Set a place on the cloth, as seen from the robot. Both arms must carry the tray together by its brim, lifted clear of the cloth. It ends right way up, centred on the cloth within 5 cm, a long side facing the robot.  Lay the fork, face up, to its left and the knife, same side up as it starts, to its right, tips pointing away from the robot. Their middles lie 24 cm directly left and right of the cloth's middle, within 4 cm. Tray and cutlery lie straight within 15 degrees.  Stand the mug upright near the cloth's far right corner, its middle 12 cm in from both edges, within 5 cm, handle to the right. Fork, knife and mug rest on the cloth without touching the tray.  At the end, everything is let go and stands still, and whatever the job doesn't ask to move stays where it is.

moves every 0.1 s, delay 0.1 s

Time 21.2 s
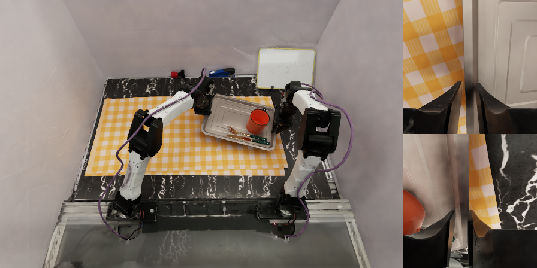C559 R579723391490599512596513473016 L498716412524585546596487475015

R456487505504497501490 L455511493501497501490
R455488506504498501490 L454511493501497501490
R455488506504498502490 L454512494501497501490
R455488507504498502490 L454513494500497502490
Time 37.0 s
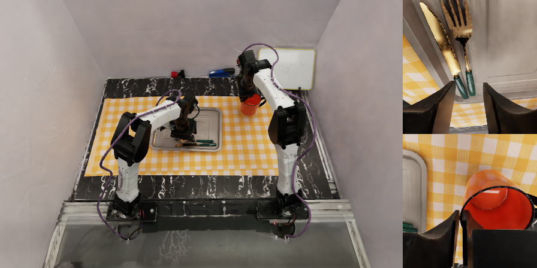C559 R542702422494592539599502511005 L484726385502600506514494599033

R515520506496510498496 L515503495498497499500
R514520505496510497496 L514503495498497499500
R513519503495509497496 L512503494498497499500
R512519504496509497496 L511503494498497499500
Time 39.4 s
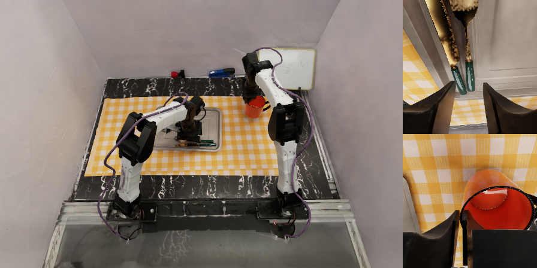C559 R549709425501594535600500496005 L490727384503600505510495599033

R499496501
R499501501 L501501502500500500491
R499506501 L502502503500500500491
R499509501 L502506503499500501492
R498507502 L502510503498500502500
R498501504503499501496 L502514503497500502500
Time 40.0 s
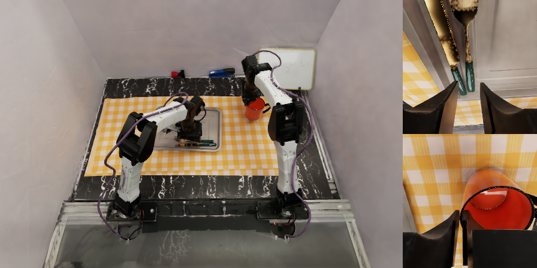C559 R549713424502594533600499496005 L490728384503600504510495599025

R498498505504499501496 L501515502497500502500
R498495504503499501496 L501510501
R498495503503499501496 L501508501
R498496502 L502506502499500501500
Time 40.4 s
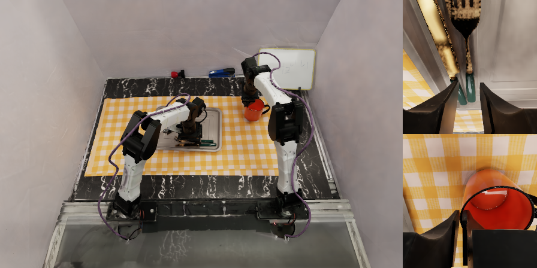C559 R549715425502594534600499496005 L490732384501600501510499599025

R498497502 L502508502
R498498502 L502510502498500501500
R498499502 L502511502
R499501502 L502509502498500501500
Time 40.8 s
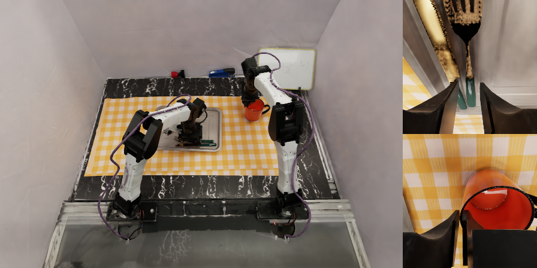C559 R549715425502594534600500496005 L490734384500600500510500600025

R498500501 L502506502
R498500501 L502506502
R498500501 L500506500
R498500501 L500506500
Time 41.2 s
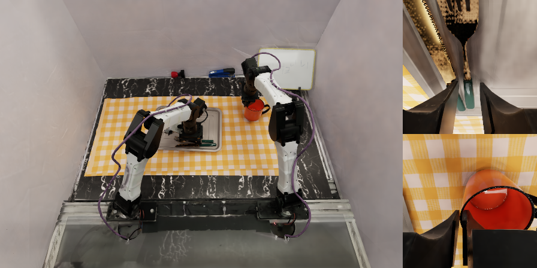C559 R549715425501594535600500496005 L491735384500600499510501599025

L500506500
L500505500
L500505500
L500505499
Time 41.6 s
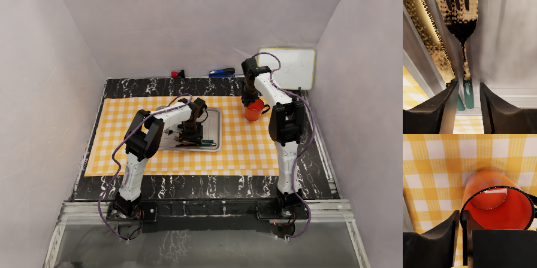C559 R549715425501593536600500496005 L491735385500600499510501599024

L499505499
L499505499
L499505499
L499505499
L499505499
R499500499499500500530 L499505499499500501476
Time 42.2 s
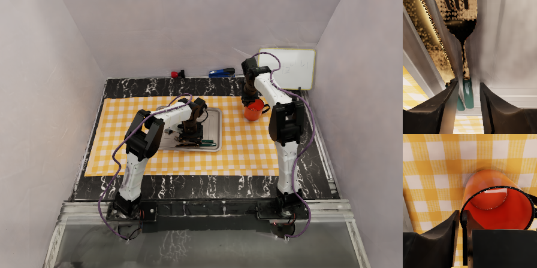C559 R549715426501593536600500497005 L491735385500600498510502599024

R499500499499500500530 L499505499499500501476
R499500500500500500526 L498505498499500501485
L497505496499500501489
L497505496499500501489
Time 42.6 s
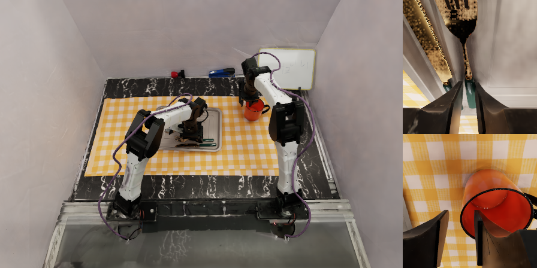C559 R549715426501593536600500497034 L491735385500600499510501600012

L497505497499500501489
L497505497
R500486499 L497492497
R500472499 L498480497
R500459499 L498467497
R500454499 L498456497500500500490
R502475493495500499500 L499457500
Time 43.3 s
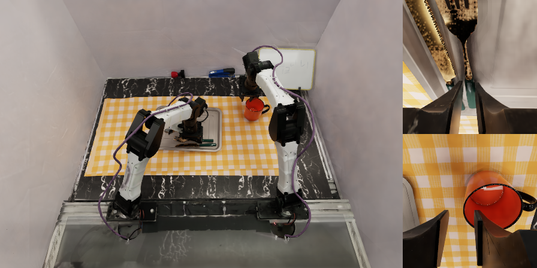C559 R548704428500591541600501497034 L491734384499600496510504599012

R503500489491500499500 L500464500503500498490
R504525485487500498500 L500469500503500498490
R502533488487500498500 L502470503504500497490
R501529492490500498500 L503470504505500497490
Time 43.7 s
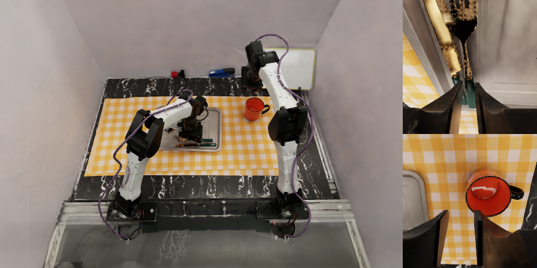C559 R548694427500590544600502497034 L490731383497600494510507599012

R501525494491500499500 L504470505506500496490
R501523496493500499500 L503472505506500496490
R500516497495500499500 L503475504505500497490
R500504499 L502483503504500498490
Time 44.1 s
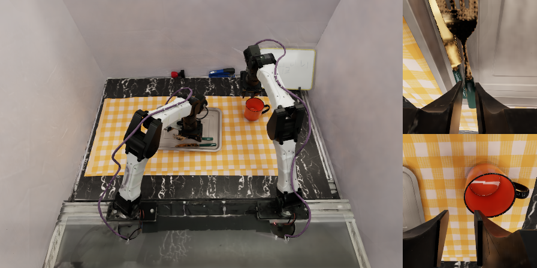C559 R549700426501593537600500497034 L490727384498600496510504599010

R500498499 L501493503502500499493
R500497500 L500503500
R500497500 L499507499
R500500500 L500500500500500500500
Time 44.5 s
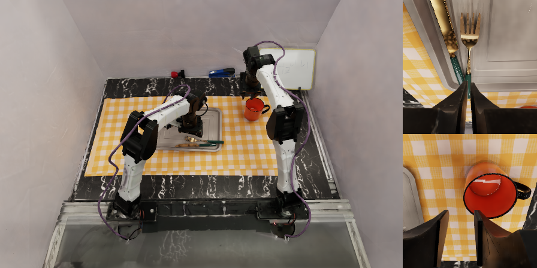C559 R549701426501593535600500497034 L491722385500600500510500600000

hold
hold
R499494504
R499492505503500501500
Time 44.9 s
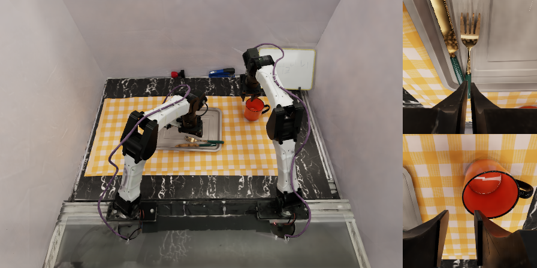C559 R549703425502594533600499497034 L491722385500600500510500600000

R499492504
R500492503
R499493503
R499493503 L509501499500501499514
R499493503 L518502497501503497508
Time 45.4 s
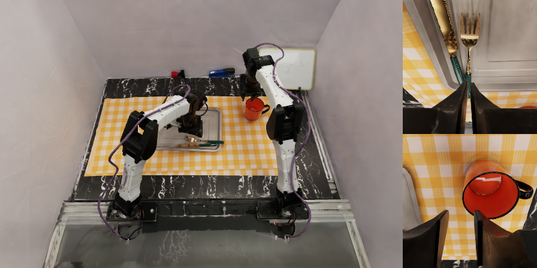C559 R549703425501594533600500497034 L491722385500600500510500600000

R499493503 L527503496501504496512
R500495502 L531505495501505496500
L528506497501504496505
R500501498 L524511499500502497507
